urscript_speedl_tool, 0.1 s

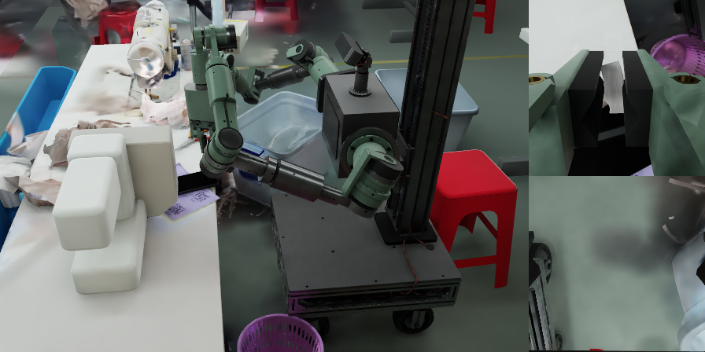R -130 1139 1936, 2 100 -3, -12 3 99, 75. L -162 826 1352, 1 100 4, 98 -1 -21, 10. Camera 892, 0 56 83, 100 0 0

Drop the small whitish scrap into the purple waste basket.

speedl(in_tool([0.000, 0.000, 0.000, 0.00, 0.00, 0.00]), a=5) # right
rq_move(0) # right
speedl(in_tool([-0.080, 0.146, 0.008, 0.03, 0.56, 0.47]), a=5) # left
rq_move(255) # left
